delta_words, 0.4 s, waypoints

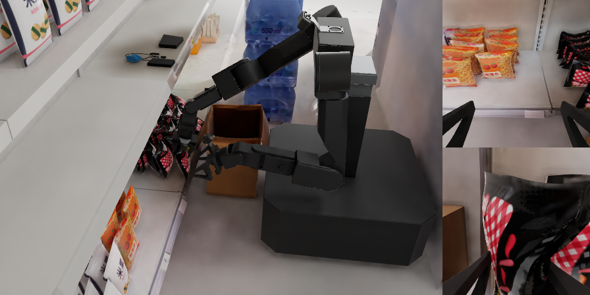R -169 1171 1658, -20 98 -6, -98 -20 3, 53. L -90 1008 1358, -91 41 12, 14 1 99, 100. Camera 1371, 0 56 83, 100 0 0

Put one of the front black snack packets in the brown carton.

R up 11 away 1 cw 1 tipright 2 close 3 L up 2 near 1 close 1
